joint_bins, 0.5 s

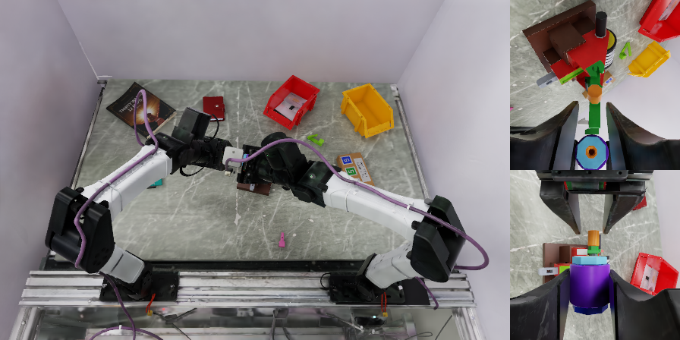R joints 52 82 61 -11 2 -44, 285 15 196, 55 65 -53, 78 -17 60, 40. L joints -28 84 63 -31 5 -101, 324 72 164, 50 -38 -78, 78 -19 59, 32. Camera -200 28 953, 52 -3 -85, 0 -100 3

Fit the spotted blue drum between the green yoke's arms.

128 128 128 128 128 128 0 126 135 128 135 127 126 88
